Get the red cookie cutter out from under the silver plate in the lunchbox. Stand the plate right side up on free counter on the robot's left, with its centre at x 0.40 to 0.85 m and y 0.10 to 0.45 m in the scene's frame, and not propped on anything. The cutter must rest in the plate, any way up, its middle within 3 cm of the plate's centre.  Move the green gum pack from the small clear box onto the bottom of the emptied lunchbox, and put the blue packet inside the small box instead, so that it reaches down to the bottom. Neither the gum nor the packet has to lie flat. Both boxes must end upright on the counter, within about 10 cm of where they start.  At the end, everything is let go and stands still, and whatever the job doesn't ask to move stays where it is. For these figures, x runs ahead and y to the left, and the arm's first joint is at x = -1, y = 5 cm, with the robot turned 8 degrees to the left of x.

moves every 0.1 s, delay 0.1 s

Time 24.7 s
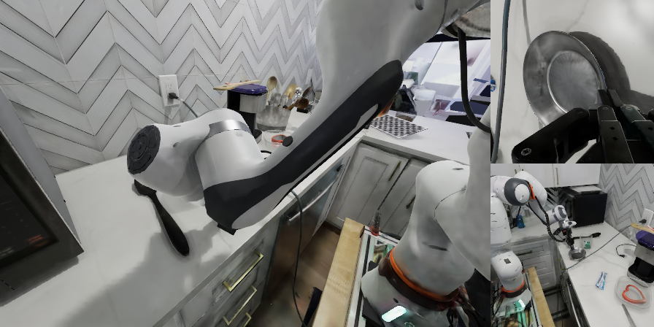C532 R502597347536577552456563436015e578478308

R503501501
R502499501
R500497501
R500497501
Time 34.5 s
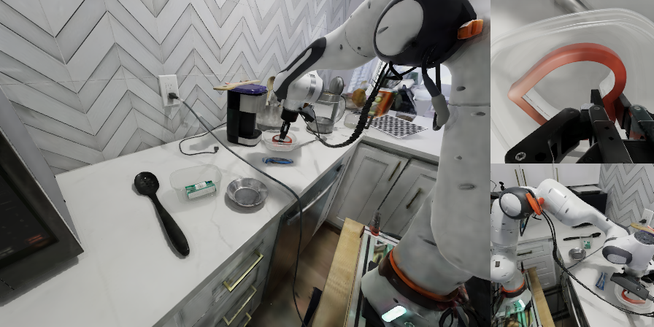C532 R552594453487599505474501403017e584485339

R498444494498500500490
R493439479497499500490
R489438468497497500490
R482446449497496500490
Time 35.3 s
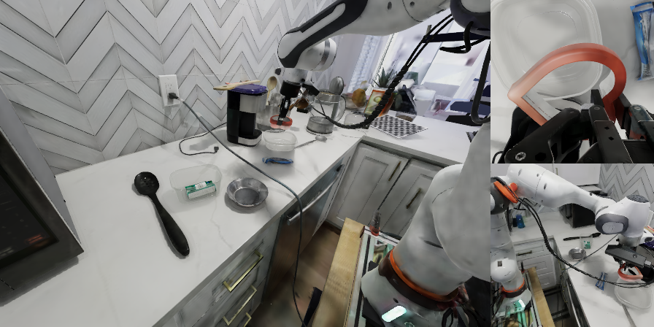C532 R540564431487599505483503401017e599475321

R472488406497494500490
R474494407497494500490
R474497407498494500490
R475502409498494500490
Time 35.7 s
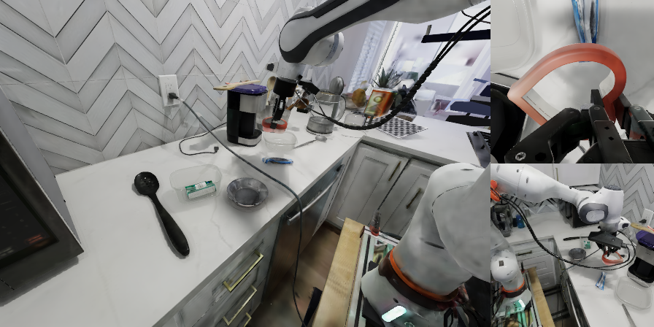C532 R531561409487599503490501400017e609473312

R475505411499495500490
R475510414499495500490
R475514417500495500490
R475521421500495500490
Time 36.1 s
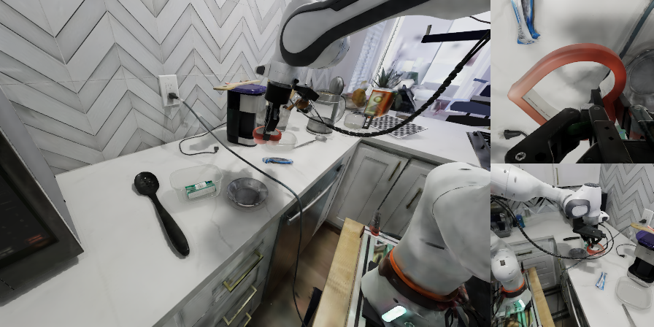C532 R521563383487599500498500400017e617473304

R474526423500495500490
R476536430500495501490
R477543435500496501490
R483549450499497501490
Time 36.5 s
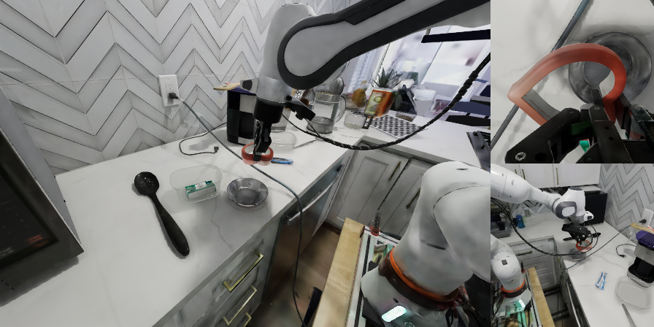C532 R513572362488599501506502400017e619473301

R488552463498498501490
R493549479
R495546490
R496536496
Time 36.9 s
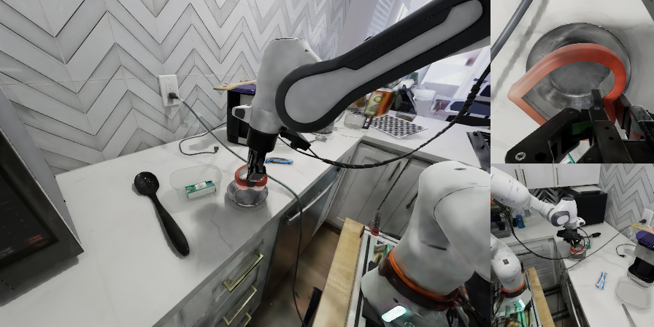C532 R511586353487599501510502400017e617473302

R496528498
R495517499
R495509499
R496505498
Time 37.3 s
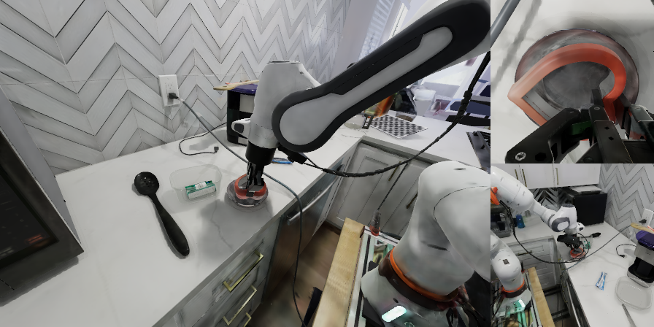C532 R511592353487599501509502400017e613472303

R496503498
R496503498498501501514
R496503498498501501506
R497503498498500500506
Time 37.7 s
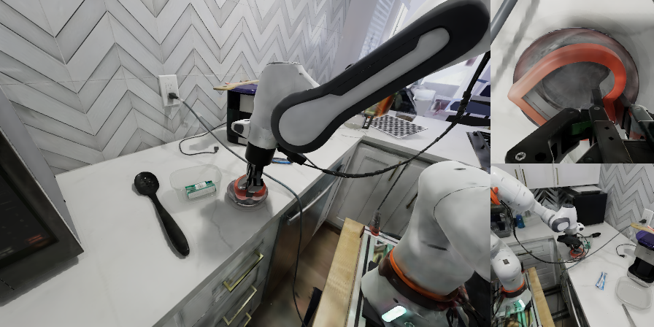C532 R510592352487599500508501400026e612472303

R498503499
R499502500
hold
R498499501
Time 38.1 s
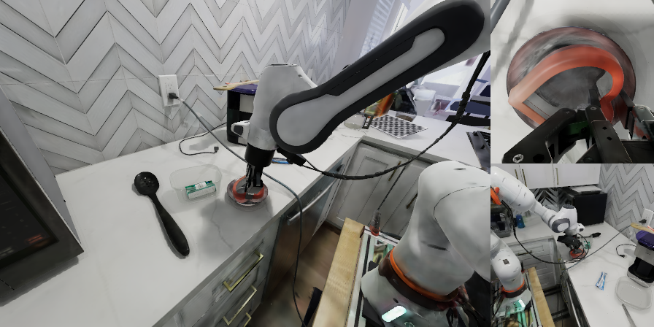C532 R510593352487599499508500400023e612472304

R498498501
R499499501
hold
hold
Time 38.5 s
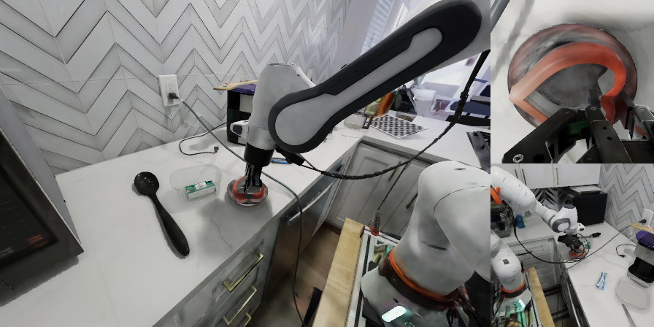C532 R509593352487599499508500400023e611472304

R501500500500500500506
R501499500500500500506
hold
hold
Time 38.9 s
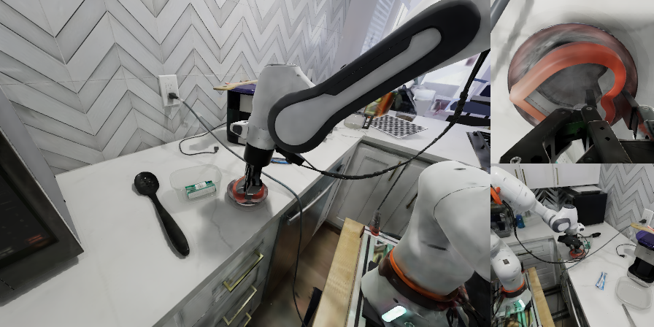C532 R509593352487599499508500400029e611472304

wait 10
R501488500
R500476500
R495464502500496498500
R489457504501493497500
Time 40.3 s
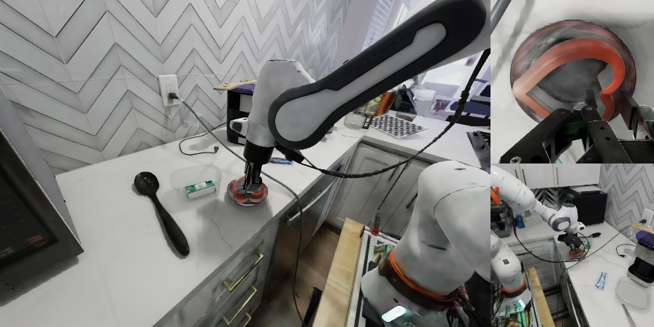C532 R509588352486599498509500400029e612472303

R472459509502489495500
R458465514502486493500
R442478520503484492500
R428491524503483490500
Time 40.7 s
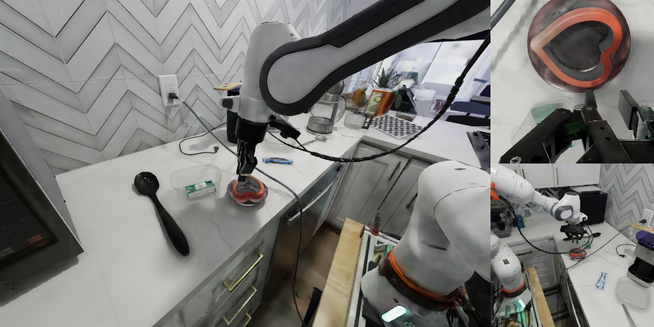C532 R500574354488599498521501402029e609473304

R422506526503482489500
R420516527503482488500
R432523524502485489500
R445526521502488491500
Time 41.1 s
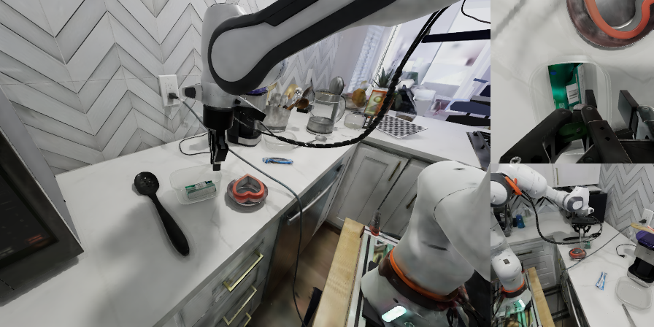C532 R478574360495600498539500408029e589475312

R465521516502492493500
R480514511503496495500
R491507507503498496500
R497503504503499497500
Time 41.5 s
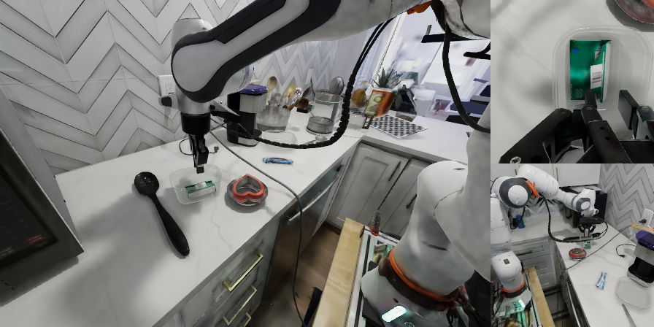C532 R471578362498600498543499410029e579478316

R499502503502499497500
R500503502502499497500
R499504502502500498500
R499505502
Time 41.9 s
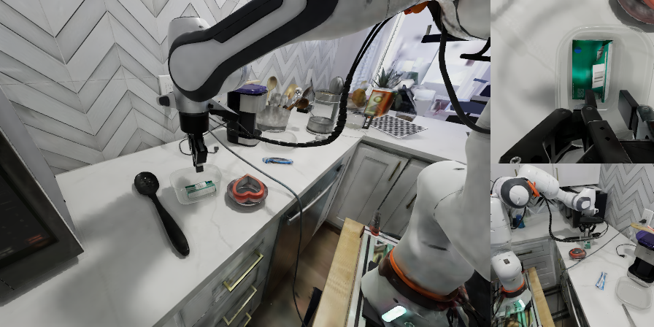C532 R471578362500600500545500410029e578479316

R499504502
R499502502
R499500502
hold
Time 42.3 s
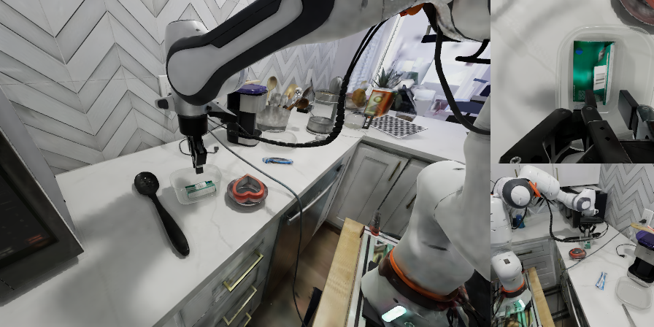C532 R471579363501600500544500410029e577479316

hold
hold
hold
hold
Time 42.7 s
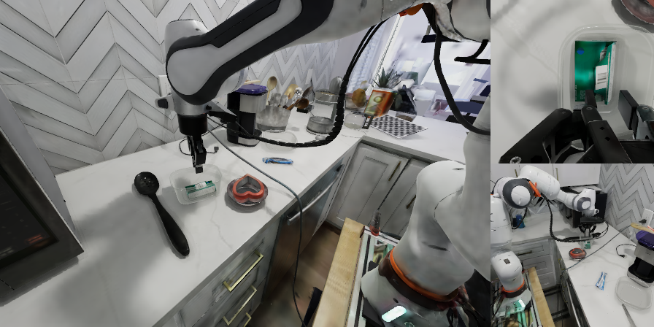C532 R471579363501600500543500410029e577479316

R501508499
R501516499
R501526498500499500500
R500534498
R499535498
R499533498
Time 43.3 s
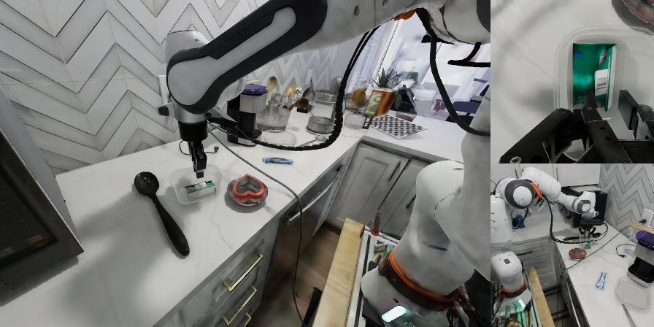C532 R471586363502600500543499410029e575480317

R499522498
R499512499
R499505499
R499502499
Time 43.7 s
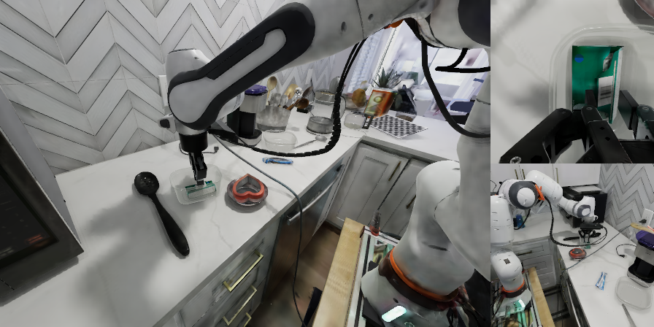C532 R471591362503600500544499410029e573481317

R500502499
R500502499
R501502499
R502501498
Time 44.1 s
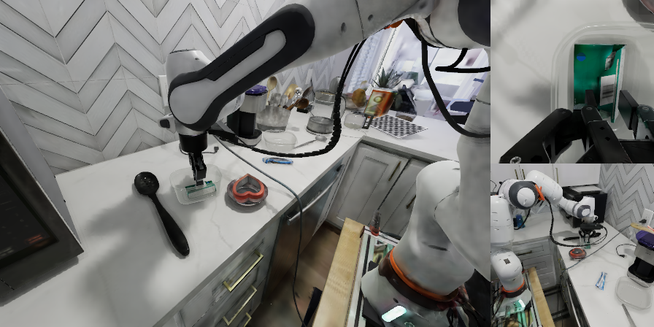C532 R471592363501600500544500410029e573481317

R502499498
R502498498
R501497498
R501498499
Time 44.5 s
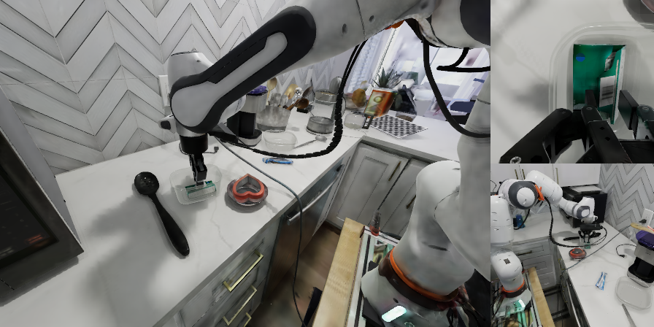C532 R471591362501600501544500410029e573481317

hold
hold
hold
hold
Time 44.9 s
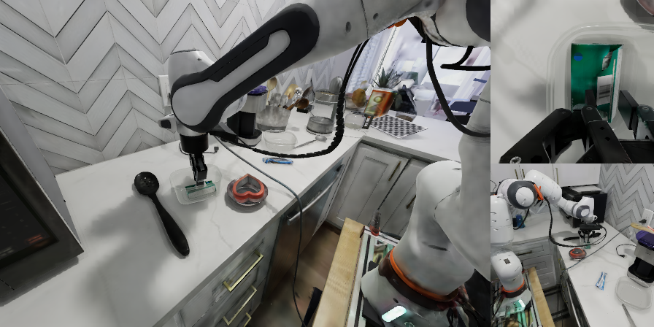C532 R471591362501600501544500410029e574481317

hold
hold
hold
R499506500
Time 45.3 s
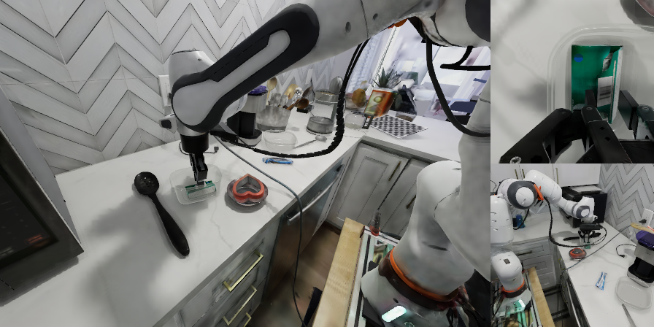C532 R471591362501600500544500410029e574481317

R499512501
R499515501
R498516501
R498512501
R497508501
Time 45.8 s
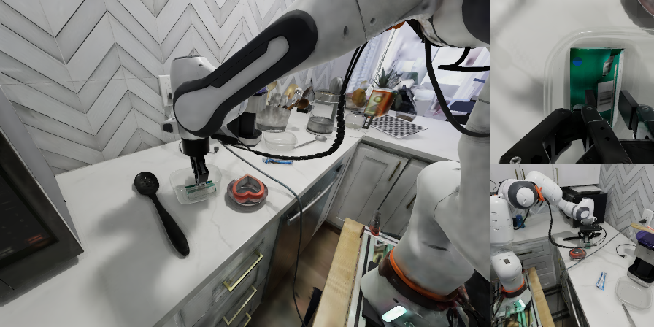C532 R472594362501600500544500410029e573481317

R498505499
R499503497
R501500494496499498500
R502496492492499496500
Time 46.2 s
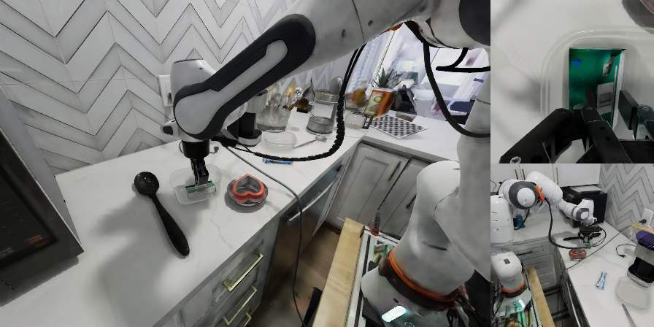C532 R472595361501600500544500410029e573481318

R504494490487499494500
R504492490484500492500
R501494491484500492500
R498497492484500492500
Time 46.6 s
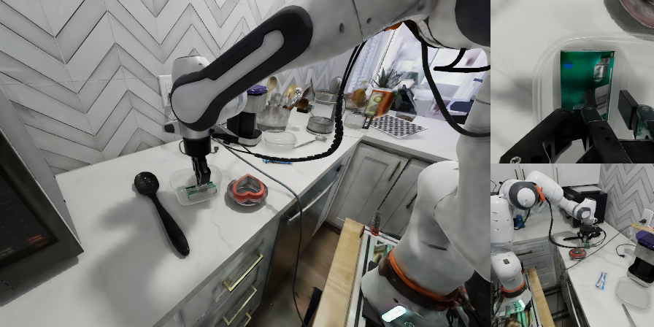C532 R475593358506599487544486411029e572482319

R496501493486499492494
R495503494487499493494
R494503495490499494488
R494503496492499495492
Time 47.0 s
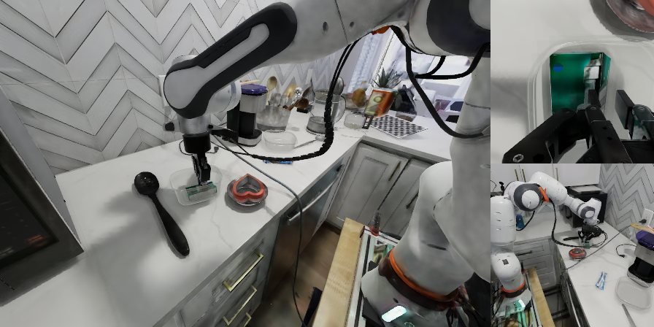C532 R475594357511597478543476413021e569484321

R494501497495500497486
R495500497496500498492
R496499497497500498487
R497499496497500498493
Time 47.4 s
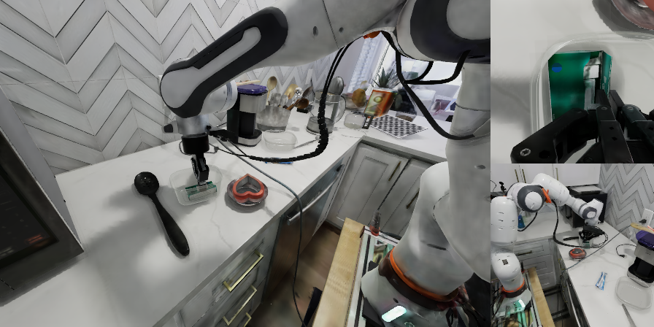C532 R475594357512596476543473414005e567486322

R497499498497500498495
R497500499
R498501500
hold
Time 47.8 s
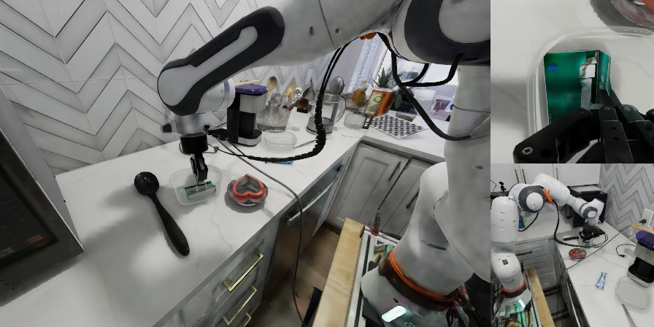C532 R474594357513596474543471414002e566486323

hold
R498492502502500501498
R498483504504500502498
R497474505507500504498
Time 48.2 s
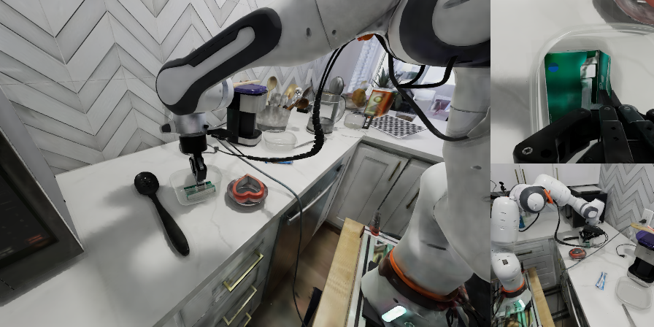C532 R473592357512596475543472414002e567486323

R499467506510500504498
R501460508514500506498
R501455508518500507498
R500453508520501508498
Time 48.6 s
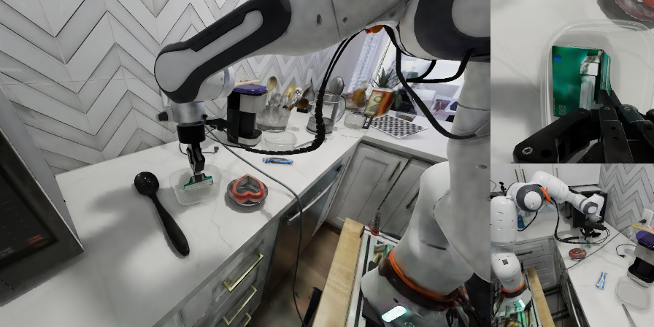C532 R471583360509598482545480413002e570484321

R501454506521502509498
R503453503516502507498
R505452501510502505498
R506456500506502504498
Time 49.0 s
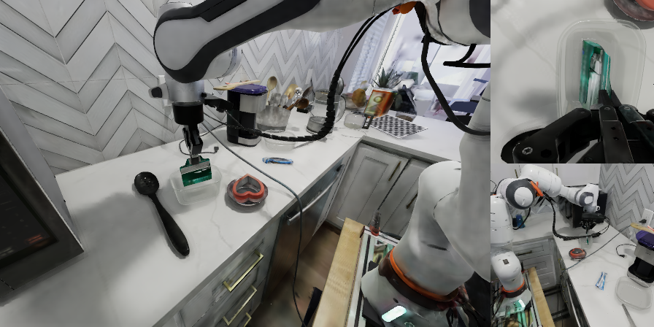C532 R469569362502600496547495412002e576480317

R507460500505502502498
R507473501504502500498
R506484501504502499498
R505494501503503499498
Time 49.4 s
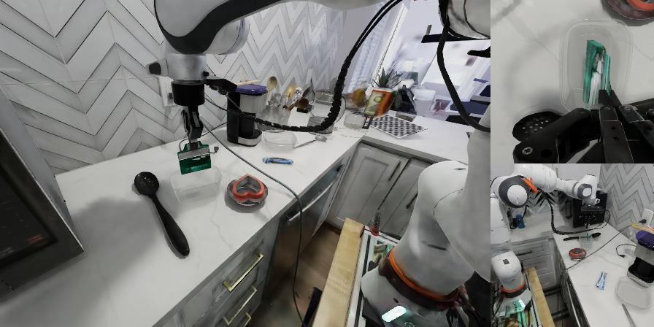C532 R470559361500600497547498412002e580478315

R505498501503503499498
R504499501503502499498
R504499501503502499498
R504499500503502499498
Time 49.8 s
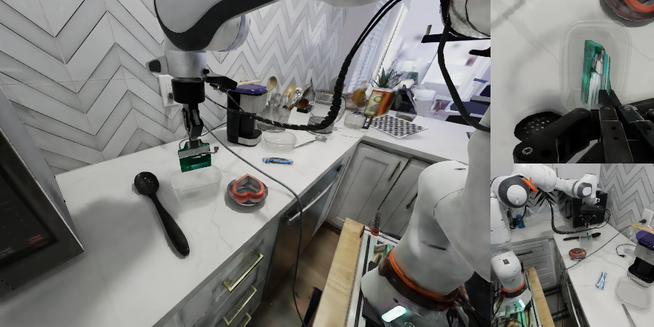C532 R470559362501600498546498411002e580478315

R503499499
R503499498
R503499499
R503499499
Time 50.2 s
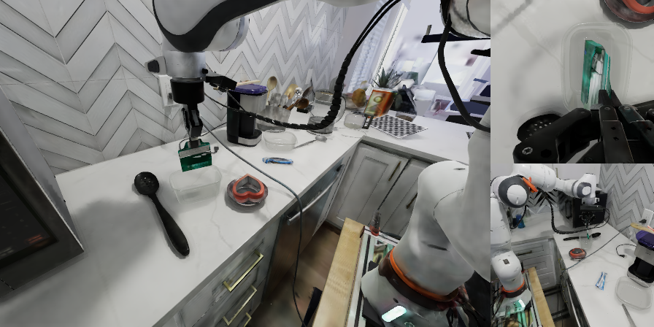C532 R470559362501600500545500410002e580478315

R503500500
R502501500
R501501501
hold
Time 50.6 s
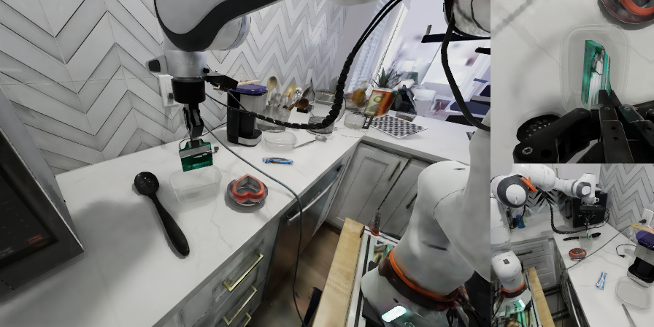C532 R471559362501600500544499410002e581478315

hold
hold
hold
R508497511
R517494522501501501498
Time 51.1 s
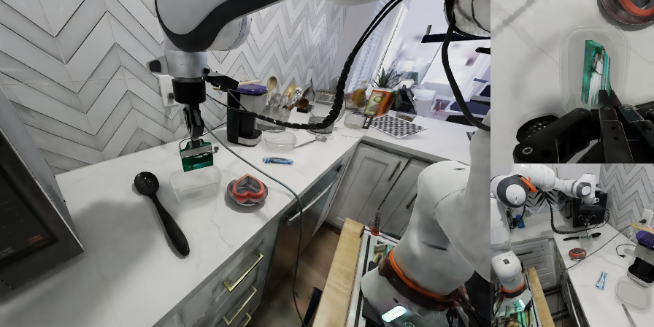C532 R472559362501600500544499410002e582477315

R532490540501502501498
R544487553502503502498
R553486563502503502498
R557486566502503502498
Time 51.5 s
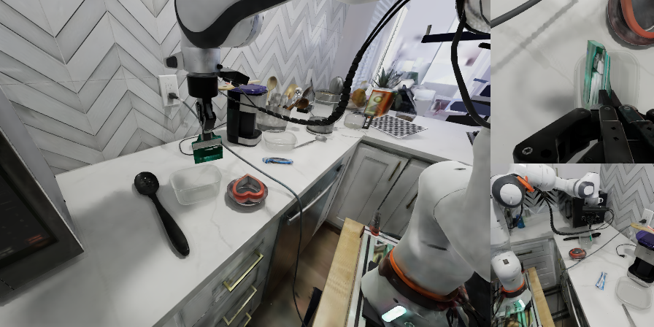C532 R482556376501600502540501408002e586476315

R557488566502502502498
R555490564502502502498
R554492564503502502498
R553493565503502502498
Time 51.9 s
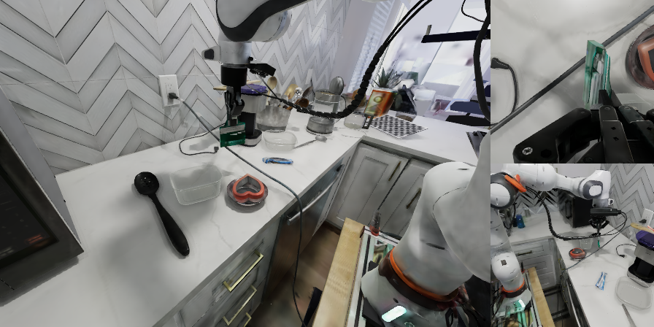C532 R502551398500600504534504406002e593475316

R551494566503502502498
R550495568503503502498
R549497570504503502498
R548498572504503502498
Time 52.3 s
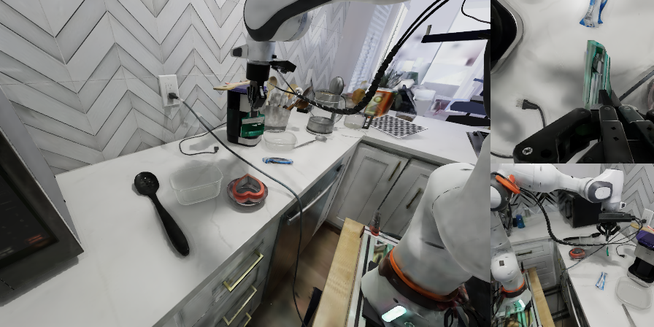C532 R518550414500600505529505405002e595475318

R546500574504502502498
R545503576504502502498
R543509578504502502498
R541513578504503502498
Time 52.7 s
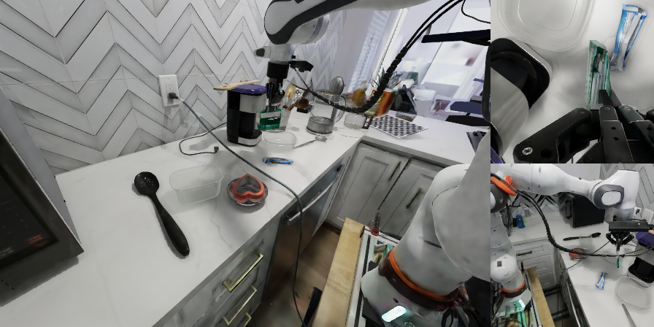C532 R538551436500600509524509403002e595476324

R537523576503503502498
R534530573503503502498
R524541560503502502498
R516548549503501502498
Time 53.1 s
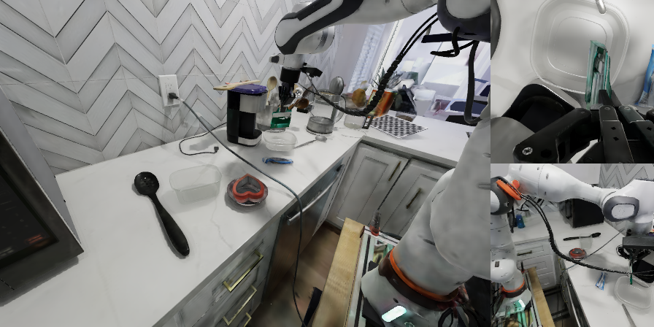C532 R550558451499599512519511403002e592478330

R505552534
R498554522
R495552512
R495549506501498502498
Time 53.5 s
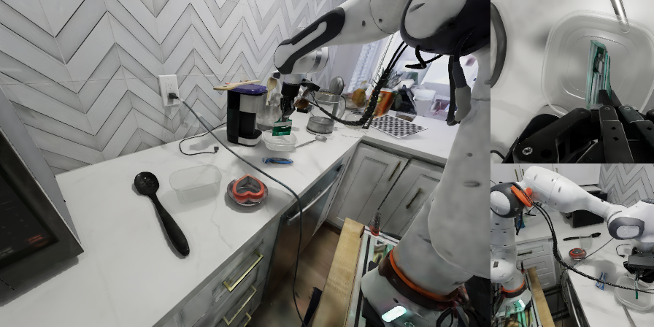C532 R553573457500599513518512402002e588482336

R497540496501498503498
R497531489501498503498
R498526484501498503498
R498523482501498503498
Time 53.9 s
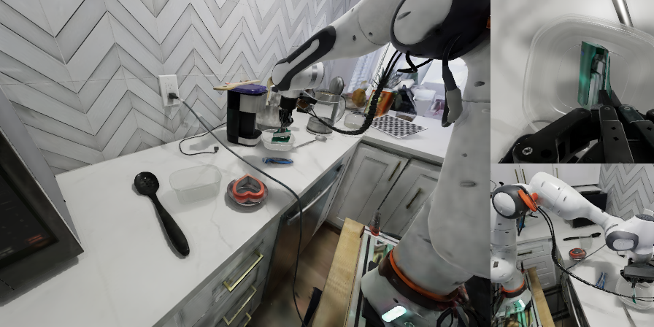C532 R554584455501599512518512402002e587483337

R498522482501498503498
R498521484502499503498
R497514490502499503498
R496507494502499503498
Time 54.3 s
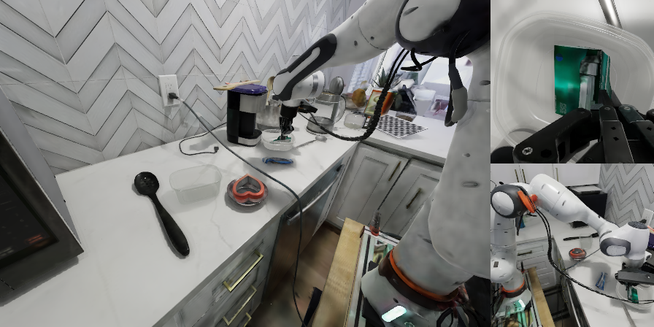C532 R555591451500599512519512402002e587482336

R495501498502499503517
R495498500502499503517
R495497501501499503515
R495498501
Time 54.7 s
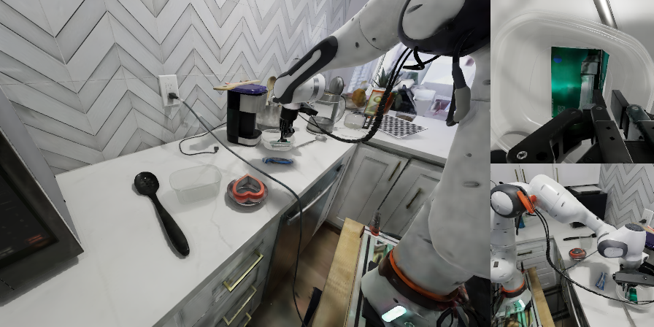C532 R554591450500599513519512403019e588481336

R496499501
R498500501
hold
R501501501
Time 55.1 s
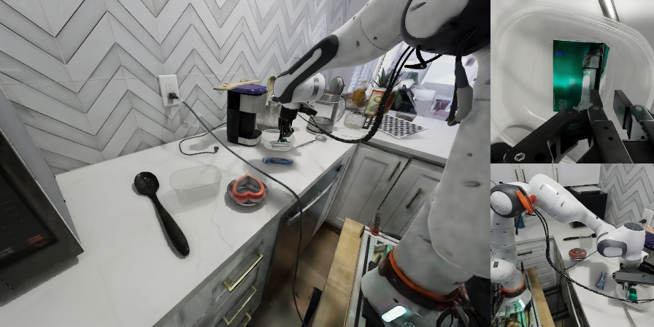C532 R553591450498599513519513403019e588481335

hold
hold
hold
R500500500500500500516
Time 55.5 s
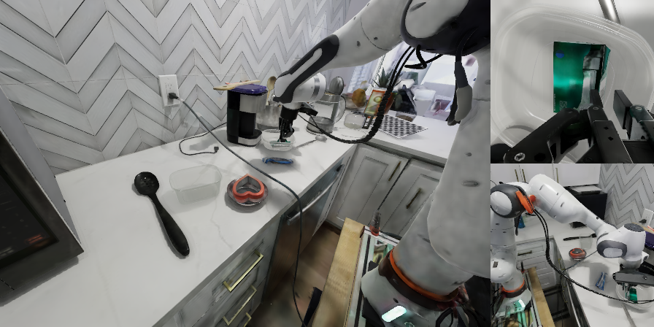C532 R553591450497599513519513403019e588481336

R500500500500500500516
R500500501500500499513
hold
hold
